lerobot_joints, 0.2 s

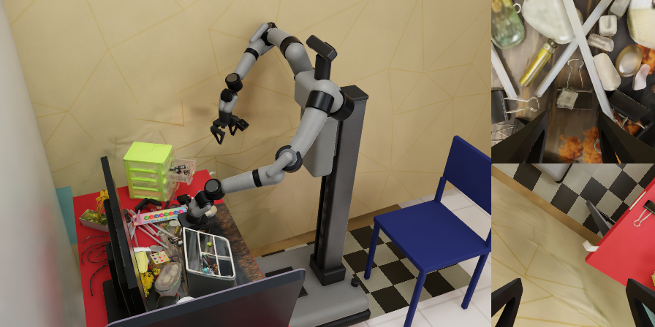R joints -64 86 -81 -131 -19 4 -63, 300 -232 190, -1 1 -100, 82 57 0, 89. L joints -39 17 -42 -57 -16 20 -56, 568 117 25, 13 -30 -94, -98 -18 -8, 43. Camera 845 1494 1289, -29 -77 -56, -94 35 0
{"right_j1.pos": -64.3, "right_j2.pos": 85.6, "right_j3.pos": -80.6, "right_j4.pos": -130.8, "right_j5.pos": -19.3, "right_j6.pos": 3.9, "right_j7.pos": -62.8, "right_grip.pos": 99, "left_j1.pos": -38.7, "left_j2.pos": 17.0, "left_j3.pos": -41.7, "left_j4.pos": -56.8, "left_j5.pos": -16.3, "left_j6.pos": 20.1, "left_j7.pos": -56.1, "left_grip.pos": 47}

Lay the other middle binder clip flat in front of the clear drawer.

{"right_j1.pos": -64.3, "right_j2.pos": 85.6, "right_j3.pos": -80.6, "right_j4.pos": -130.8, "right_j5.pos": -19.3, "right_j6.pos": 3.9, "right_j7.pos": -62.8, "right_grip.pos": 100, "left_j1.pos": -38.2, "left_j2.pos": 16.0, "left_j3.pos": -41.2, "left_j4.pos": -55.8, "left_j5.pos": -17.2, "left_j6.pos": 19.4, "left_j7.pos": -55.2, "left_grip.pos": 48}
